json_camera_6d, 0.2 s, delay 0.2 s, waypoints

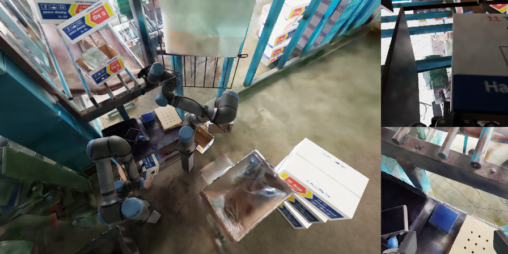R -316 -269 1331, -42 20 88, 54 -73 42, 88. L -415 334 1611, 44 -69 58, -16 57 81, 7. Camera 2070, 0 -49 -87
{"right": {"position": [-0.316, -0.269, 1.331], "rotation": [-0.732, -0.653, -0.195, 0.538, -0.729, 0.423], "gripper": 0.088}, "left": {"position": [-0.415, 0.334, 1.611], "rotation": [0.884, 0.447, -0.135, -0.164, 0.568, 0.806], "gripper": 0.007}}

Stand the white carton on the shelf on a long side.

{"right": {"position": [-0.316, -0.269, 1.331], "rotation": [-0.732, -0.653, -0.195, 0.538, -0.729, 0.423], "gripper": 0.088}, "left": {"position": [-0.429, 0.344, 1.612], "rotation": [0.894, 0.412, -0.177, -0.081, 0.538, 0.839], "gripper": 0.006}}
